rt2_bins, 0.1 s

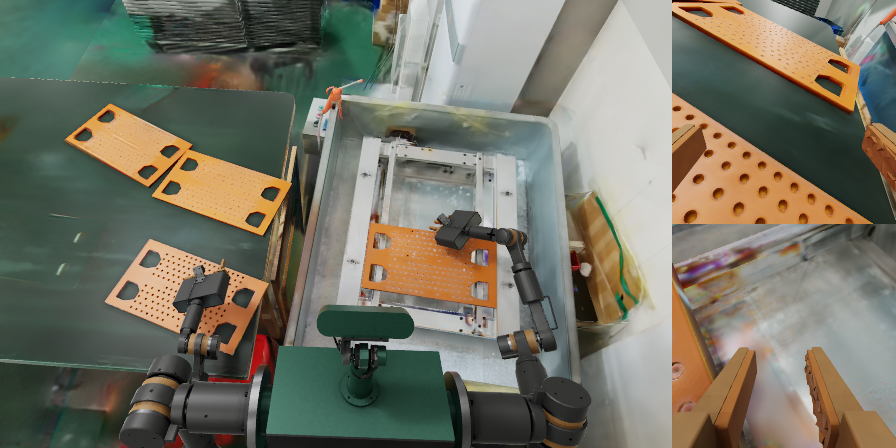R 666 -294 -14, 52 55 -66, 78 -61 11, 22. L 426 432 90, 94 1 -35, 12 -95 30, 72. Camera -113 49 1237, 52 1 -85, 3 -100 1

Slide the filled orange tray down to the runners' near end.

0 123 129 128 127 127 135 179 128 128 128 128 128 128 0
